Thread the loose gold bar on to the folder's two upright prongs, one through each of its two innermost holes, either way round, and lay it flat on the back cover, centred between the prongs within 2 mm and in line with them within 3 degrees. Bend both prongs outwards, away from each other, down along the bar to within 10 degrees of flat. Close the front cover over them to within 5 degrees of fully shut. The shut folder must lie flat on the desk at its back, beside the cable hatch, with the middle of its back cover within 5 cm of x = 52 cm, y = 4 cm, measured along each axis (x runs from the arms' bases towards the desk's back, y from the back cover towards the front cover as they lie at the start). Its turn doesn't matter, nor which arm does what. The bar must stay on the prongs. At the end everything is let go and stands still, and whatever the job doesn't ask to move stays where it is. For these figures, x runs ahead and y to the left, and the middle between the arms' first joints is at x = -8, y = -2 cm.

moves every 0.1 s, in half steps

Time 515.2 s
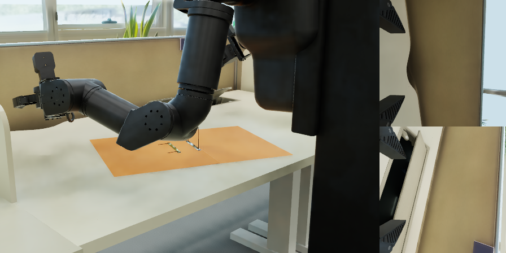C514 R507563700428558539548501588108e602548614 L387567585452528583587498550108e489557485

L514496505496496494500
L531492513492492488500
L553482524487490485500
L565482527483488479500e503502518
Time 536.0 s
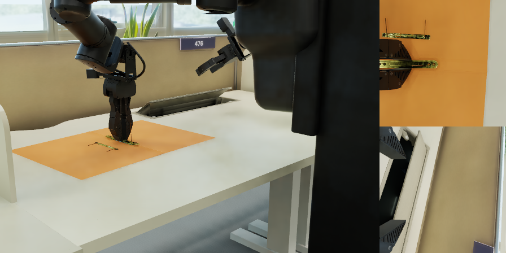C514 R507563700428558539548501588108e602548614 L446594583500600500562500578016e436491504

L449500536500492500490
L436498547500490502490e507520536
L457498528500494500490e505520520
L465500533
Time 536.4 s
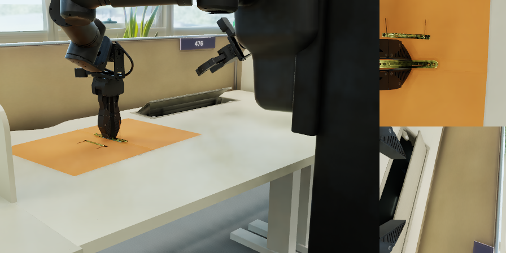C514 R507563700428558539548501588108e602548614 L437594590500600500559500581016e438494511

L460500544
L454496548
L459498536
L469498527e513518531
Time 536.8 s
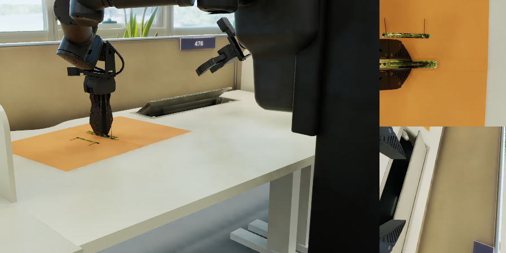C514 R507563700428558539548501588108e602548614 L429594598500600500559500580016e441495520

L477498523e511520526
L483500521
L485498517
L487498513
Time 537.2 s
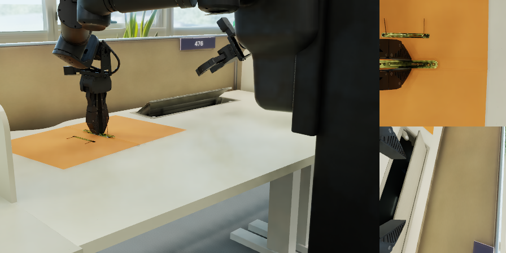C514 R507563700428558539548501588108e602548614 L426594601500600500559500581016e443497526

L486500511
L488500510
L488500510
L488500508
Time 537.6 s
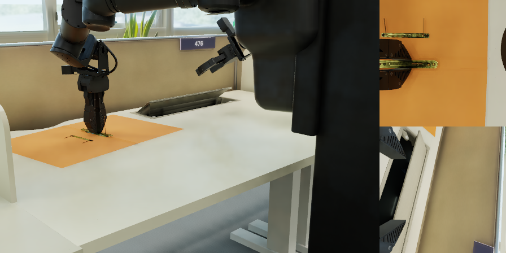C514 R507563700428558539548501588108e602548614 L423594604500600500559500581016e445498529

L494500504
hold
hold
hold
L500500496
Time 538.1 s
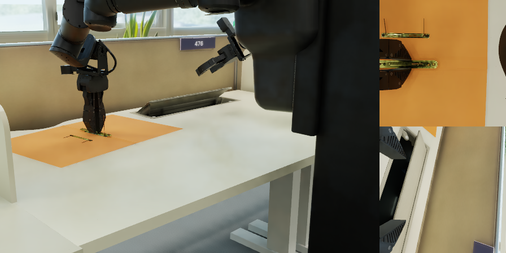C514 R507563700428558539548501588108e602548614 L423594604500600500559500581016e446498531

L500502496
L500504496
L500506498
L500506498
